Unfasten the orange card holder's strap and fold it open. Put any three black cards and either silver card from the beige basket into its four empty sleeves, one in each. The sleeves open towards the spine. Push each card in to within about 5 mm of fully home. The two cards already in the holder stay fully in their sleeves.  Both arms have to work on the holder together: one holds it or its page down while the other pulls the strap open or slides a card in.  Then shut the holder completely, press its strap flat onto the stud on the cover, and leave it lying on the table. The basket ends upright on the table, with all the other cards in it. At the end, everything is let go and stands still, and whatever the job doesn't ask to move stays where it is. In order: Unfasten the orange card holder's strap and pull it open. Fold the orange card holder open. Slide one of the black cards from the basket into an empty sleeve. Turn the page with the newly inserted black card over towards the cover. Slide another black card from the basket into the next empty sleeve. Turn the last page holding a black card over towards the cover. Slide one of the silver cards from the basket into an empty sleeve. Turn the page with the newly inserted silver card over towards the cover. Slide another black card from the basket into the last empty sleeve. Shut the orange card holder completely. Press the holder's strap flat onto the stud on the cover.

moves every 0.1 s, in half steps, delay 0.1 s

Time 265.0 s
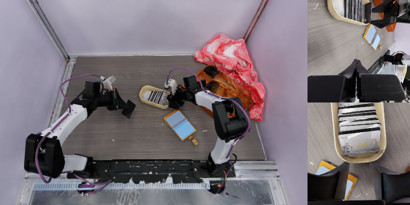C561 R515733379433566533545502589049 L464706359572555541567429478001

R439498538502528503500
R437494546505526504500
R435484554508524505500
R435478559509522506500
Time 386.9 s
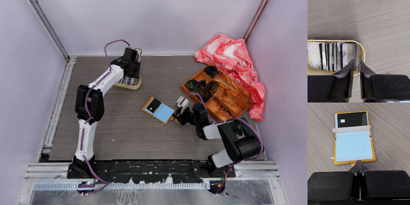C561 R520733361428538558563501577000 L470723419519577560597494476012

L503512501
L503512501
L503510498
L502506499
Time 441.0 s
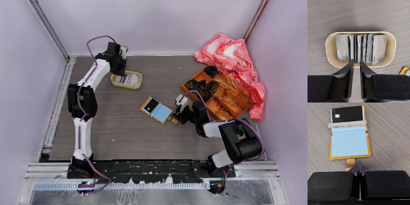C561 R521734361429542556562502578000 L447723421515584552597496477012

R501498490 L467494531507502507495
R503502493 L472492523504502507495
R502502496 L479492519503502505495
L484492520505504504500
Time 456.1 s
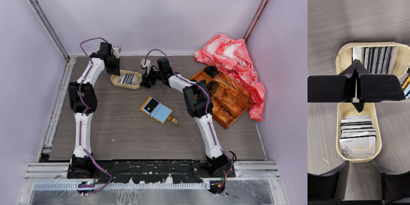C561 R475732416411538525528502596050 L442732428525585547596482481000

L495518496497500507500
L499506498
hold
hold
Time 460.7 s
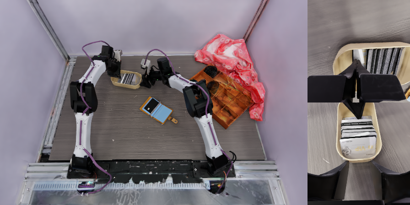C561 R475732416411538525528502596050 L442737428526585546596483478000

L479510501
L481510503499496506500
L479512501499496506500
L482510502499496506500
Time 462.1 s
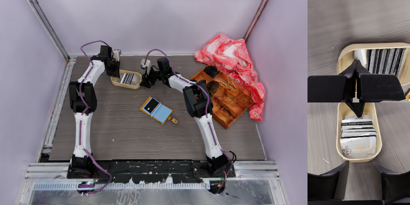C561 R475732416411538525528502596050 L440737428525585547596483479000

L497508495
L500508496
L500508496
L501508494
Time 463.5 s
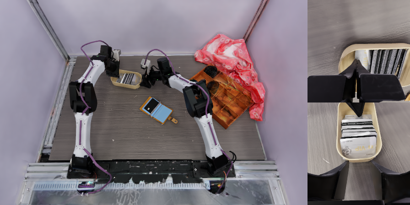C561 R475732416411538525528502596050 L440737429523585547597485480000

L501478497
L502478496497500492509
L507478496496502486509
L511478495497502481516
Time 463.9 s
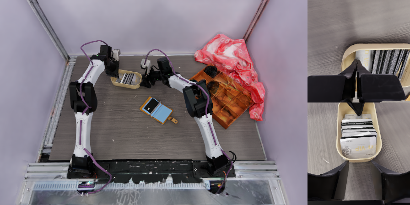C561 R475732416411538525528502596050 L437738429522586546597486481007

L520476494496502476510
L524476494496502472516
L520476494495502470510
L518476495495502474507
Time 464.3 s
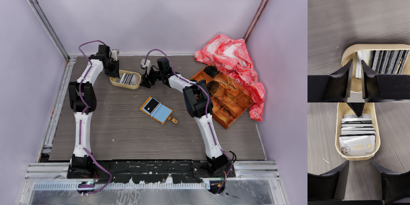C561 R475732416411538525528502596050 L438738429527585545596480481024

L518472495498502478500
L518472495499502484500
L521472496500502486500
L521472496500502486500
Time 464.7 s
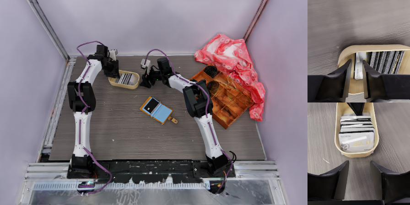C561 R475732416411538525528502596050 L437738429529585544596476482024

L519472497500502486500
L518474498502502489500
L517474504505502492500
L516474506506502494500
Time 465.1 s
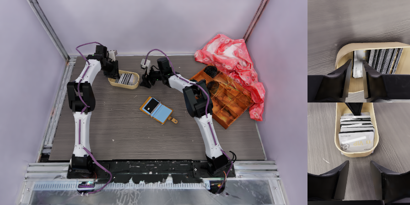C561 R475732416411538525528502596050 L438738427532585541595472483024

L514474507507502496500
L511474510508502497500
L509476511509502499500
L508476512509502499500
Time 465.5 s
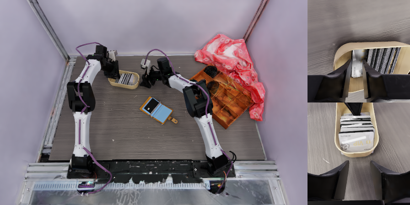C561 R475732416411538525528502596050 L439738427534585541594471484024

L505478511507502500500
L502478511507502500500
L502478511507502500500
L502480511507502500500
L501484509
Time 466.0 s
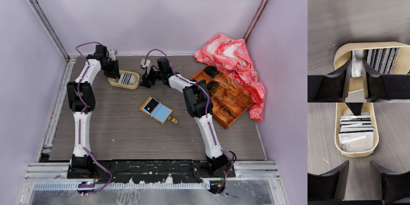C561 R475732416411538525528502596050 L439737427534584541594471483024

L502486506
L500486504
L499490503
L501492502
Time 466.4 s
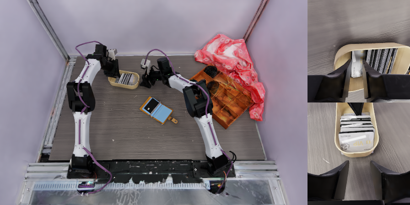C561 R475732416411538525528502596050 L439735428534584543594471483024

hold
L501504497
L501506497
L501504497
L501504497
L501506497
L501504497
L501506497
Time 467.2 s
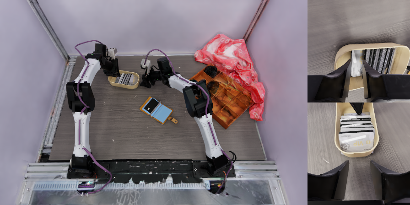C561 R475732416411538525528502596050 L439734428534583544594471482024

L501504497
R494500499 L495506496497498499489
R488500500 L491506494497498499489
R483500499 L490510495497498499477
R478500500 L488512493498500501485
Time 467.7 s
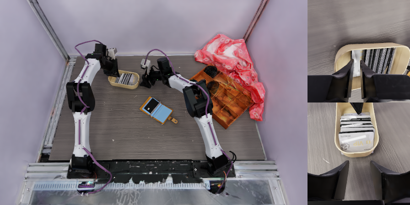C561 R475732416411538525528502596050 L439735428534583543594471482007

R475500497 L494508494500500500492
R472500501 L498506494
R479500504 L501504497
R484500508 L498506501
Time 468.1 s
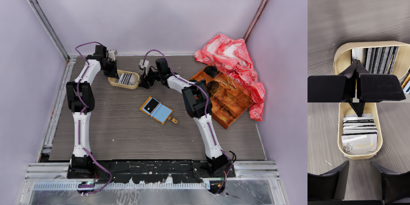C561 R472731415411538524527502596050 L439737427534584542594471482000

R491504508 L499508503
R491506508 L498512501
R491506508 L497510499
R491506508 L499512498
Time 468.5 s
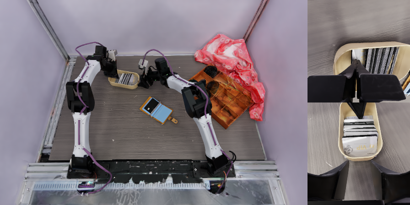C561 R472731415411538525527501596050 L439737427534583544594471481000

R492508505 L499512498
R496518500 L498512497
R498526497 L496512498
R501522497 L493512497
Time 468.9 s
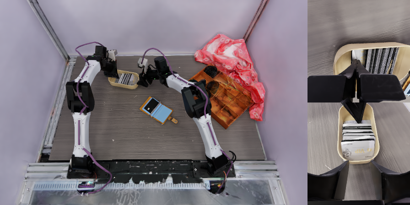C561 R471730416411537525528501596050 L439737428534583544594471481000

R501514497 L491512497
L489512498
R500492500 L487512499
R500492500 L487512499
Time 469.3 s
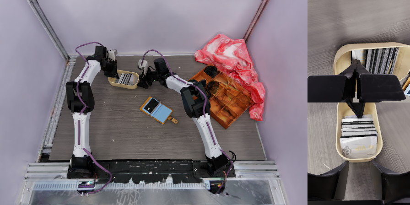C561 R471733416411539525528502596050 L439737428534583544594471481000

R500492500 L487512499
R500492500 L486512500
R500492500 L483512499
R500492500 L481510500
R500492500 L481512500
R500492500 L481512500
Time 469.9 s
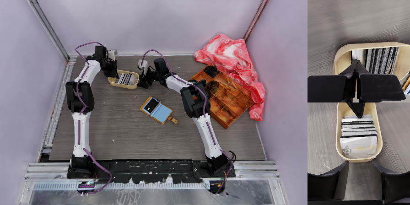C561 R471733416411539525528502596050 L439737428535583544594471480000

R500492500 L483512499
R500492500 L486512500
R500492500 L486512500
R500494500 L487512499
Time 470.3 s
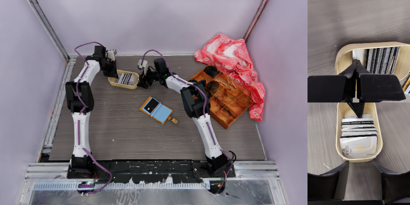C561 R471733416411539525528502596050 L438737428535582545594471480000

R500494500 L492512498
R500494500 L498516497
R500494500 L504518495
R500494500 L504518495
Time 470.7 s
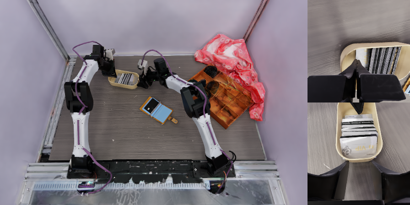C561 R471733416411539525528502596050 L436736429534582545594471481000

R500494500 L504518495
R500494500 L504510495
R500494500 L505508497
R500494500 L502508496
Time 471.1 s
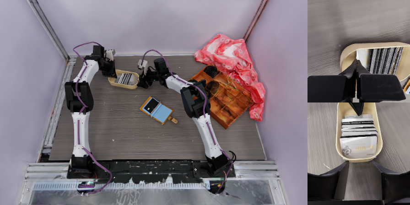C561 R471733416411539525528502596050 L436737428534583544594471481000

R500494500 L501508497
R500494500 L501508497
R500494500 L501508497
R500494500 L501506497
R500494500 L501506497
R500496500 L501506497
L501506497
L499506498
L499506498
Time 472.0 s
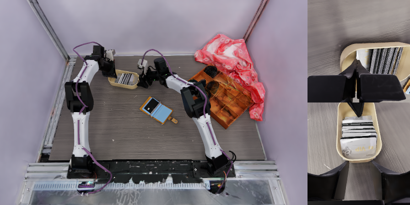C561 R471732416411538525528502596050 L436737428534583544594471481000

L501506497
L501500497
L501496497
L499492498
L499488498
L499488498
L499488498
L501488497
L501488497
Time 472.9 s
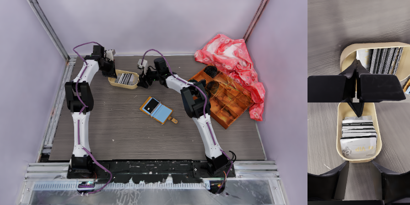C561 R471732416411538525528502596050 L436737428534583544594471481000

L501488497
L499488498
L499488498
L499488498
L499490503
L500490504
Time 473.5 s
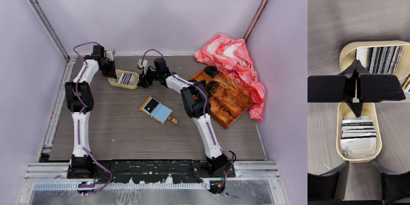C561 R471732416411538525528502596050 L436737427534584542594471482000

L500490504
L500490507
L499490506
L503490505
L509490503
L514492503
L517494501
L516498502
L516502502
L514506500
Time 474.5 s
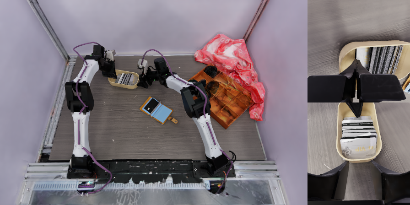C561 R471732416411538525528502596050 L436737427534584542594471482000

L513510501
L512512500
L512516500
L512516497
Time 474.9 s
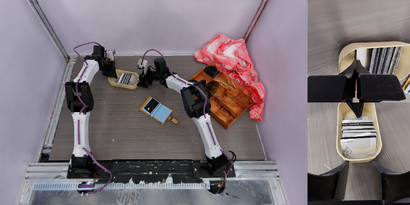C561 R471732416411538525528502596050 L437737428535583543594470482000

L511514495
L511516495
L511514495
L507514496
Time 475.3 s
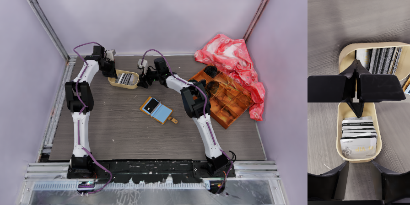C561 R471732416411538525528502596050 L437737428535583544594470481000

L505514497
L502514496
L501514497
L499514498
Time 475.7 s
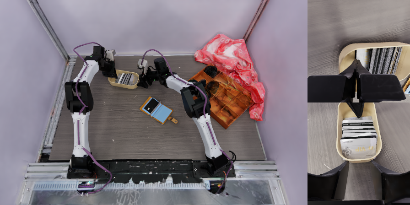C561 R471732416411538525528502596050 L437737428535582545594470481000

L496514498
L494514499
L493514500
L493514500
L493514500
L493514500
L493514500
L493514500
L493514500
L493514500
L493514500
L494512499
L493512497
L495512496
L495512496
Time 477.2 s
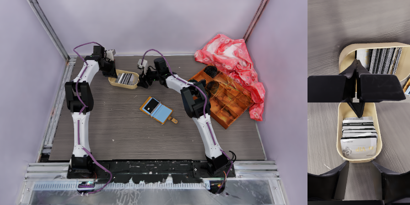C561 R471732416411538525528502596050 L437737428535582545594470481000

L497512495
L500512496
L498512497
L498512497
L497510495
L497510495
L497512495
L497500495
L498492494
L500482496
L498472494
L497472495
L497474495
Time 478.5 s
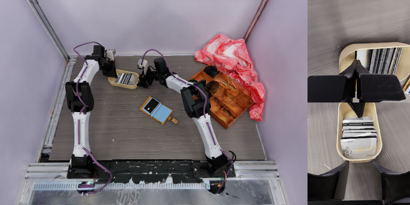C561 R471732416411538525528502596050 L437737428535583544594470481000

L497474495
L498474494
L497474495
L498474494
L500474496
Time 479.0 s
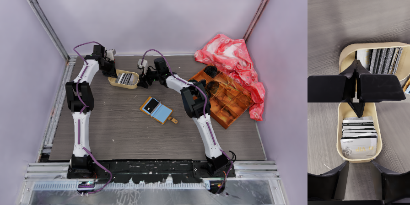C561 R471732416411538525528502596050 L436737428535583543594471481000

L501474497
L500474500
L500476504
L502476506
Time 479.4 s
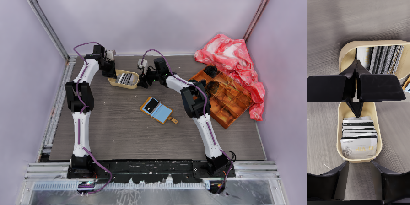C561 R471732416411538525528502596050 L436737427534585541594471482000

L502476506506498498500
L503476508506498498500
L502476506
L503478508
L501480509506498498500
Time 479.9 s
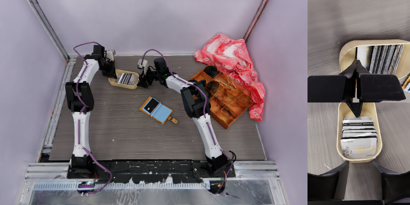C561 R471732416411538525528502596050 L436736427534584541594471482000

L502486506
L502494506
L500502504
L500506504
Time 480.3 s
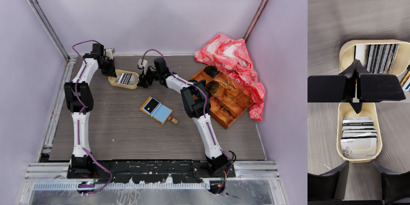C561 R471732416411538525528502596050 L436733427534584543594471482000

L500508504
L501508502
L501508502
L500506500
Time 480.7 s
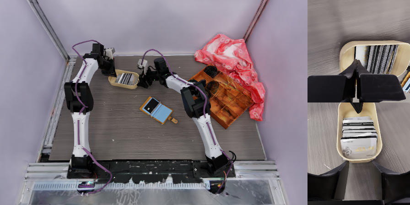C561 R471732416411538525528502596050 L436734428534583544594471482000

hold
L504502500499502503500
L509502499502502506500
L512502500501504509500
L513502499502504511500
